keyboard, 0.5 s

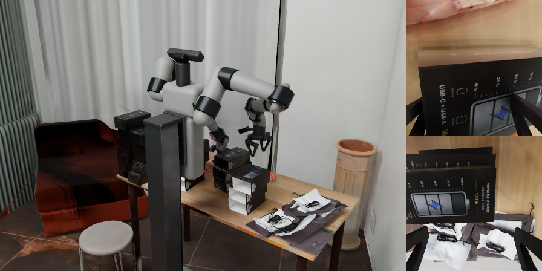R 264 692 1669, 0 100 -2, 67 2 74, 89. L 137 913 2001, 27 90 34, 73 -42 54, 81. Camera 969, 0 34 94, 100 0 0

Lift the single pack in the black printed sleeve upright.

L> d1 r1 w2 x11
